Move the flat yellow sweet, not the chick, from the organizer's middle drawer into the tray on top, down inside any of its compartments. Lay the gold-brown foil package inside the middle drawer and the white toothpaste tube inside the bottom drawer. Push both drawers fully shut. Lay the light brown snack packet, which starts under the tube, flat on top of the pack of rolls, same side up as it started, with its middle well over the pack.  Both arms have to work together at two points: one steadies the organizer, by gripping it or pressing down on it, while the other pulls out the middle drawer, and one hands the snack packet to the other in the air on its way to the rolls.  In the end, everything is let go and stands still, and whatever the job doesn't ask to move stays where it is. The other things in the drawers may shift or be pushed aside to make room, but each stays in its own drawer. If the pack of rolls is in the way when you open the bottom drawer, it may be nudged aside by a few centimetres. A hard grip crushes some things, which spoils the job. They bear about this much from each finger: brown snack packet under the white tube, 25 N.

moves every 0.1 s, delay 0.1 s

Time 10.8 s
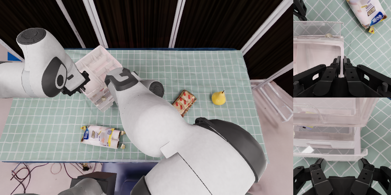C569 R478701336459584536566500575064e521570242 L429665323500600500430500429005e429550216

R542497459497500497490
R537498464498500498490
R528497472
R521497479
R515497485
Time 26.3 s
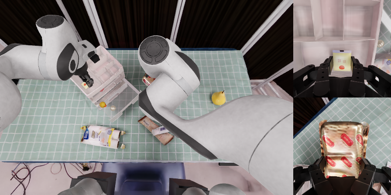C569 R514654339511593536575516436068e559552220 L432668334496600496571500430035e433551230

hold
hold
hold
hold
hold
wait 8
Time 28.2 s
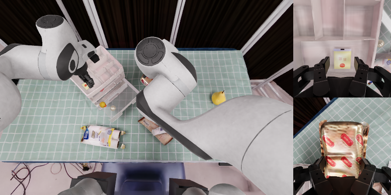C569 R510655338510592537575517436068e554552220 L432667334496600496571500430050e433551229

R441519485504502496490 L502465502
R436521484504502495490 L500453501501504500500
R435521487505502494490 L499446499501508499500
R441525491506502494490 L492451490501519498500
R446529493506502494490 L485458483501527498500
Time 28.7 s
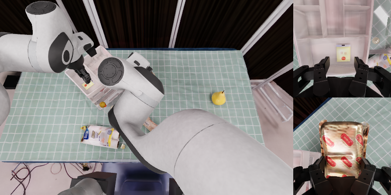C569 R486661331514591540576516437068e537554219 L432654335496600496566499425050e432550224

R459537496506502495490 L472474471501537497500
R469542499505503496490e448523503 L463487461501544497500
R482546501503503497490e457523507 L456501450501548497500
R491547502502502498490 L453510442501549497500
R495541501500502501490 L457512444502546498500
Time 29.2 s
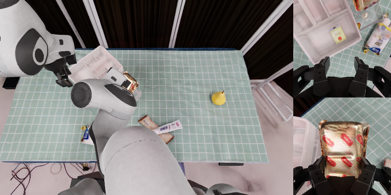C569 R472676327519588544577515438068e519561218 L418648324500600496518496402050e430550212

R495535499499502502490 L461511450504543499500
R490525493496502505490 L472507464505533501500
R486516488495502507490 L482504475505524502500
R486509488493501509490 L491502487505515503500
R488505489491500509490 L495502495504509503500
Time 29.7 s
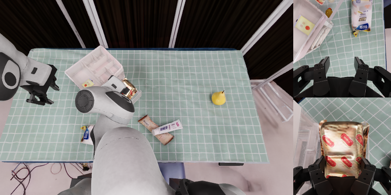C569 R469687325516590541575516436068e513565221 L407650310503600497479497402050e427550200

R494504493490499510490 L497502499504505504500
R498502496489499511490 L496502501504503504500
R499501499488499512490 L496502501503502504500
R499500499488499513490 L497502500503501503500
R498500499489498513490 L498501500503501502500
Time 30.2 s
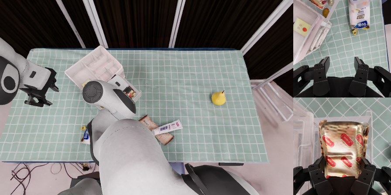C569 R468691324505596529572516433068e515565226 L407651310501600498475499403050e427551198

R497500499489498512490
R496499498491498510490
R496498497493498508490
R496496495495498506490
R496495494496498504490
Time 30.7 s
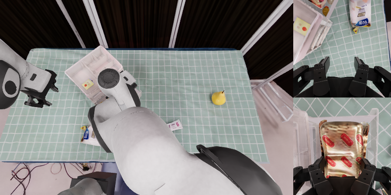C569 R468693326494598520571518431068e519565231 L407651309500600501474501403050e427551196

R496495494497499503490
R496494493497499502490
R496494493498499502514
R497494494498499501511
R499494495498499501511
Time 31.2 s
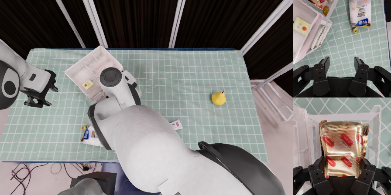C569 R467693325492598518571518432073e520565232 L406651309500600501475501403050e427551196

R502495497499499500506
R502496499
R502499499
R502501499
R502503499
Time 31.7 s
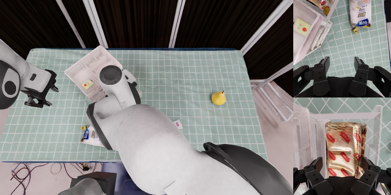C569 R467691325491598517571518432079e521564232 L407651309501600501475501403050e427551196

R502503499
R502503499
R502503499
R503491496
R505480494
R507469491
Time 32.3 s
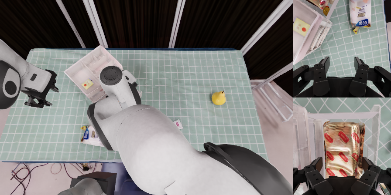C569 R467690324492598517572518432079e523563231 L407651309501600500475500403050e427551197

R509462488
R509466488
R508473489
R507485491
R505493494
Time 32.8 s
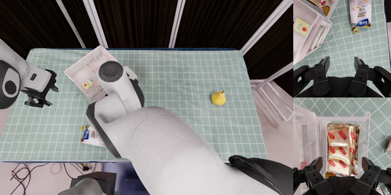C569 R469679321491598517572518434079e528559227 L407651309500600501475501403050e427551197

R504499496
R503500498
R502500499
R502499500
R501498500
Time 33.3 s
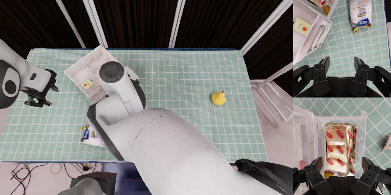C569 R470679321491598517572518433079e530558226 L407651310500600501475501403050e427551197

hold
hold
hold
hold
hold
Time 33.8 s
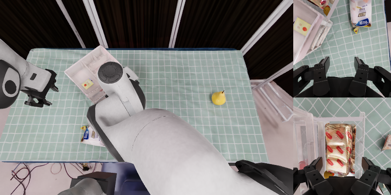C569 R470679320492598517571518432079e530558226 L407651310500600501475501403050e427551197

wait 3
R502501498501495500506
R504502497501489499506
R509502491503474498500
R513502487505462497500
R518500482508453497500
R521498479509448497500
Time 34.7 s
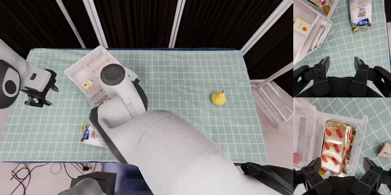C569 R473680317492598517589515457085e533557224 L407651310500600501475501403050e427551197

R522498476510446497500
R523497475511445497500
R522501476512444497500
R521506477513444496500
R518516481513447496500
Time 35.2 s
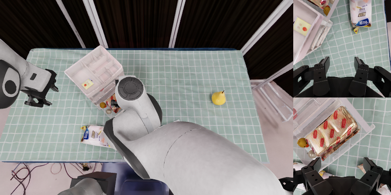C569 R481681309485597519596509526085e541553221 L407651310500600501475501403050e427551197

R514524485512451497500
R509535492510462498500
R505542499509471498500
R503540506507482498500
R502535510506490497500
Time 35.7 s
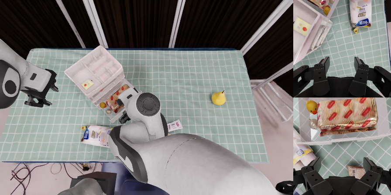C569 R484690302477595519573504568085e540554221 L407651310500600501475501403050e427551197

R499524513504496498500
R496513516504498499500
R487506524505499502500
R480504530506500503500e486512523
R473505538507500505500
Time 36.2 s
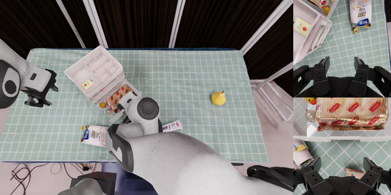C569 R482694304477595521570501571085e534557226 L407651310500600501475501403050e427551197

R469507542508501506500
R465509547509501507500
R461510549510501508500
R458510551511501509500
R457510553511501510500
